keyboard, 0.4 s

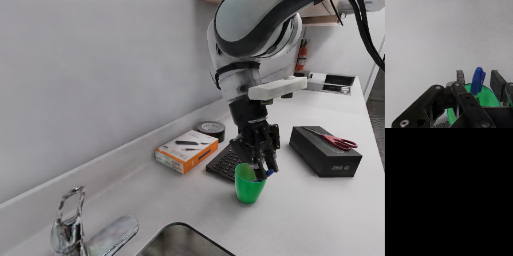R 162 263 341, 29 87 -41, -82 0 -58, 35. Camera 374, 0 42 91, 100 1 0

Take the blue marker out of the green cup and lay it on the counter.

> d2 f5 s3 x35
